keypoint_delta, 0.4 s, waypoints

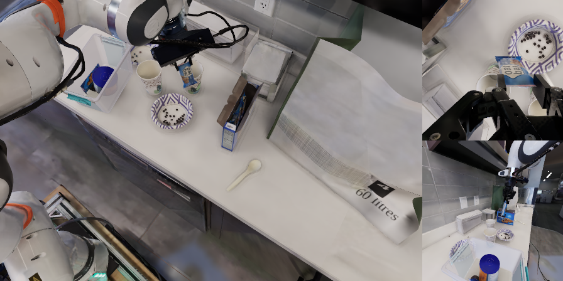R -77 682 590, 12 99 11, -92 15 -35, 38. Camera 974, 0 89 45, 100 0 0

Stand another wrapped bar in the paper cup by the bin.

R404519568459508474525493521
